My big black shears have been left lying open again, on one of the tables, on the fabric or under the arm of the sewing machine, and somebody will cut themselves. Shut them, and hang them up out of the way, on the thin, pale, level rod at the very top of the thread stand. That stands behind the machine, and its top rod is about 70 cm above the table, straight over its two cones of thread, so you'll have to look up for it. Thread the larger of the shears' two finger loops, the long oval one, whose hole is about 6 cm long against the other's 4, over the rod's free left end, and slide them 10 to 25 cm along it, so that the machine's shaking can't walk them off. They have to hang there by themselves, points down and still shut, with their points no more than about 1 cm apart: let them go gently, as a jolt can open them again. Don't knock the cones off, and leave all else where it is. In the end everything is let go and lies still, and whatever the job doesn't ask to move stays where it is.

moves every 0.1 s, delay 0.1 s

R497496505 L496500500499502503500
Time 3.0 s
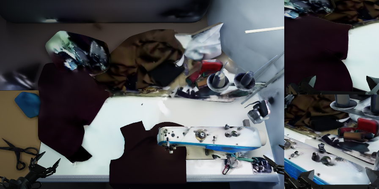C566 R635735293459556572587500550090e616715165 L390775296532556577593499462090e410753167

R493492509501500500500 L491499501499504507500
R485482520503501501500e506486500 L481498502498507513500
R480475528504501501500e508482502 L474498502497510518500e458469495
R473472534503500501500 L468497502496512522500e451461496
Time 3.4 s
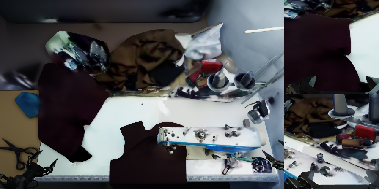C566 R631728300460553575588500548090e618713166 L383774297529562573587515453090e402748168

R470467540504501501500 L466500501494514524500
R467461544505501501500e515490519 L464501502494514524500
R465459544506500501500e517484520 L464501503494515524500
R465463543504500500500 L464504502494516523500e466464509
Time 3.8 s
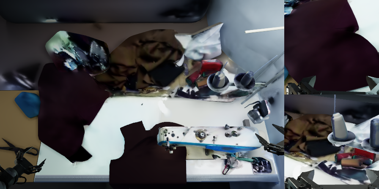C566 R620713317461546580590499545090e623709173 L370776297519576562566537435090e385734169

R465464543504500500500 L464506502493516522500e467463510
R464460544506500501500 L463510501491516521500
R465462544505501501500 L464512502491517521500
R464466543504501501500e516471531 L464515502490518520500
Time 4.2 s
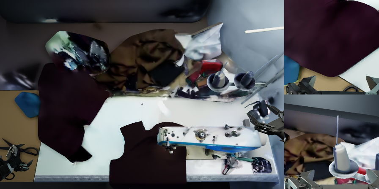C566 R608697334463539584591498541090e629703183 L355780298507586551534546418090e373721175

R462467543505500501500 L465518501489518519500
R455471540510502502488 L463520502488519518500
R449473537515505504488 L464523501488519517500
R442486526519506507474 L463526500487519516500
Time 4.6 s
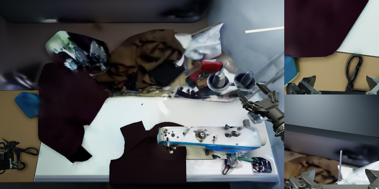C566 R594683351467524591594496534081e633696193 L339788298495593536497536407090e364710185

R441495518522507508480e502491506 L464528499486519515500
R444508509520507507471e504487514 L464528500486519514500
R446516506518507507481 L465529500485518514500
R453516505514505506478 L470525498487514512500
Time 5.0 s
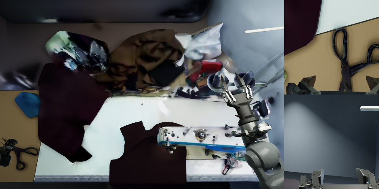C566 R577677356481487597598497519048e635693200 L324798297483596521465514407090e358701197

R457516505511502505487 L475521498490512509500
R470510505508501503488 L482515496493508506500
R476511504504500502494 L487510496495505505500
R487506502 L494505498497503502500
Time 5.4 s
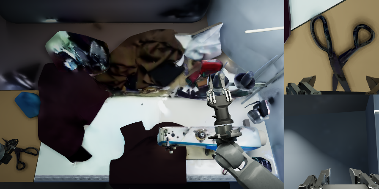C566 R566680357486473595599501515033e636690214 L317804297475596514452501412090e356695207

R492505501 L497502499
R498502500 L498501499
hold
hold
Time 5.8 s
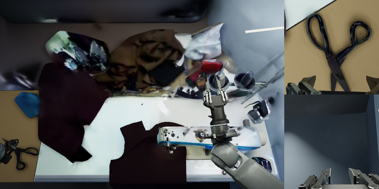C566 R564681357485474595599501515032e636689217 L316805296475596513451499413090e356693209

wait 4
L500507501
L500514502501499500500
L498528501
L497538501500499501500
L495540499
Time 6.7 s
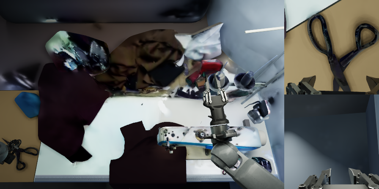C566 R564681357485474595599501515032e636689217 L316815299476596515453502412090e356690217

L495538497499500502500
L494529496
L496522495
L497514498
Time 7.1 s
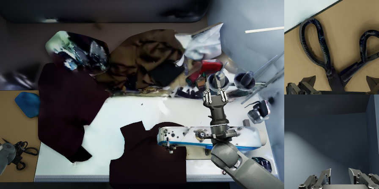C566 R564681357485474595599501515032e636689217 L315827299475596515453501412090e357686231

L499511498
L499506499
L499502499
hold
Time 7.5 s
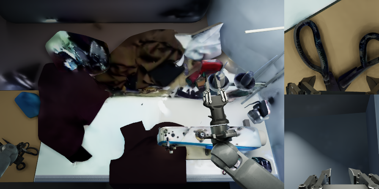C566 R564681357485474595599501515032e636689217 L315830298474595515453501412090e357687235

hold
hold
L500500500500500500460
L500500500500500500460
L502501500500501500460
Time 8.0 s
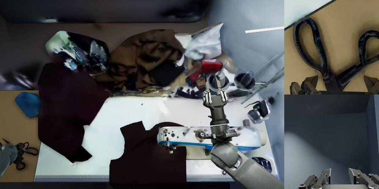C566 R564681357485474595599501515032e636689217 L314828299473595515453500412063e357687235

L505501498499501499460e501500503
L505502498499501499460
L500500500500500500460
L500500500500500500468
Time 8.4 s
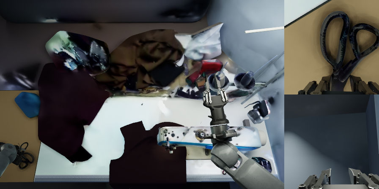C566 R564681357485474595599501515032e636689217 L313828299473595515453500412033e357687233

L501500499500500500468
L501500499500500500468
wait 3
L500495499
L500489500
L501480503
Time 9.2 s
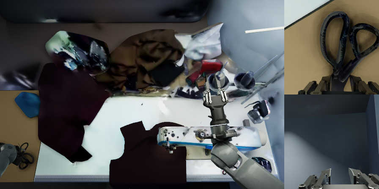C566 R564681357485474595599501515032e636689217 L314826297473595514453499412033e357687230

L504474506
L507469508
L508467509
L507473509
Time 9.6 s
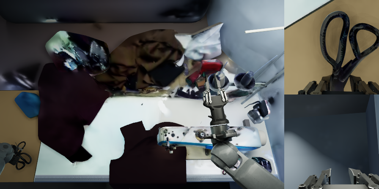C566 R564681357485474595599501515032e636689217 L315816297472595513453498412033e355688220

L506480509
L503489506
L500495505
L499497503
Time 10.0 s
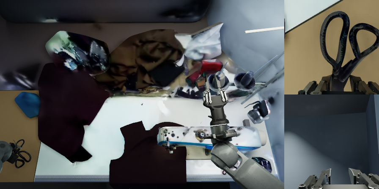C566 R564681357485474595599501515032e636689217 L317812298473595514453500412033e355690214

L498497502
L498497502
L498497503
L499498503
L499499502
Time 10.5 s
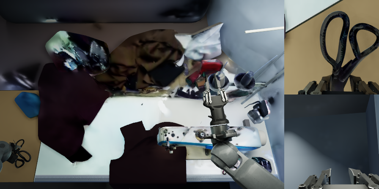C566 R564681357485474595599501515032e636689217 L317811299473595515453500412033e355690214

hold
hold
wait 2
R498499506 L506495502500500499490
R496498512 L512491503500500497490
